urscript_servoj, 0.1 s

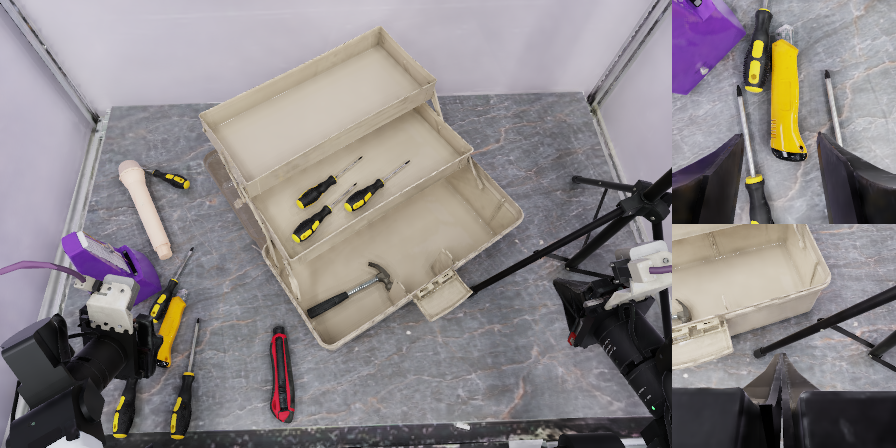R joints 0 28 40 -31 -12 -4, 229 -265 246, 92 22 -31, 23 -97 0, 0. L joints 29 44 29 -34 29 31, 217 350 101, 73 -14 -66, -21 -98 -2, 49. Camera 28 37 842, 45 0 -89, -3 -100 -1
servoj([0.0044, 0.4839, 0.7062, -0.5415, -0.2118, -0.0655]) # right
rq_move(255) # right
servoj([0.5145, 0.7716, 0.4979, -0.5863, 0.5025, 0.5484]) # left
rq_move(114) # left

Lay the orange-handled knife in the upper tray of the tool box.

servoj([0.5147, 0.7890, 0.4952, -0.5873, 0.5107, 0.5500]) # left
rq_move(113) # left
